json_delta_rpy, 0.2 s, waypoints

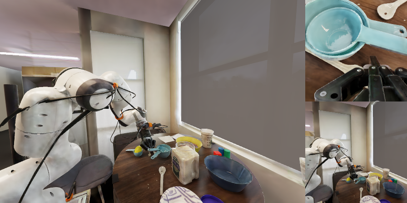R 471 85 21, 8 -67 -74, -95 -28 16, 0. Camera 215 -456 400, 44 90 -6, 90 -44 -2

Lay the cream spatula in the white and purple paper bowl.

{"arm": {"position": {"x": 3.8, "y": 16.3, "z": -1.2}, "rotation": {"roll": 7.3, "pitch": 1.3, "yaw": 1.5}}}
